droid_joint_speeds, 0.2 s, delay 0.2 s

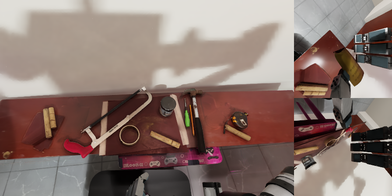R joints 128 -93 -104 39 -57 -116 -62, 224 21 103, 85 29 -45, -30 -44 -85, 28, tips -111 -68 128, -100 -101 128, -76 -118 128, -53 -137 120. L joints -62 -87 -141 103 -111 16 -95, 462 651 130, 9 -24 -97, 11 97 -23, 43, tips -111 65 131, -112 116 127, -85 132 128, -61 151 125. Torso joints 11. Base. Camera 226 22 734, 49 -6 -87, -2 -100 6

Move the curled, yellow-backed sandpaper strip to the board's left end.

[0.00, 0.00, 0.00, 0.00, 0.00, 0.00, 0.00, 0.76, 0.000, 0.000, 0.000, 0.000, 0.000, 0.000, 0.000, 0.000, 0.000, 0.000, 0.000, 0.000, 0.00, 0.05, 0.11, -0.19, 0.21, 0.19, -0.28, 0.63, 0.000, 0.000, 0.000, 0.000, 0.000, 0.000, 0.000, 0.000, 0.000, 0.000, 0.000, 0.000, 0.000, 0.000, 0.000, 0.00]
